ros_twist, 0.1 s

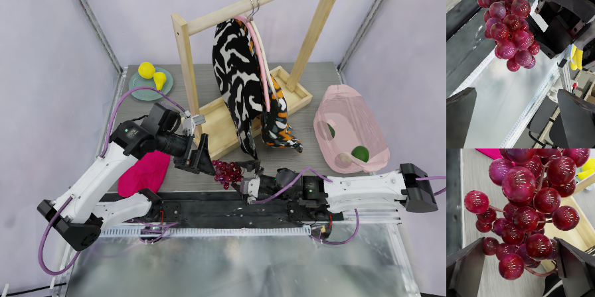R 88 -4 164, 31 93 -20, 80 -14 59, 72. L 74 94 254, -5 -78 -62, -34 -57 75, 86. Camera -193 33 902, 46 1 -89, 0 -100 -1

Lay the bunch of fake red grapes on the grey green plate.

right_twist: {linear: {x: -0.004, y: -0.004, z: -0.001}, angular: {x: 0.00, y: 0.00, z: 0.00}}
right_gripper: {position: 0.031}
left_twist: {linear: {x: -0.002, y: -0.016, z: -0.010}, angular: {x: 0.00, y: 0.00, z: 0.00}}
left_gripper: {position: 0.086}
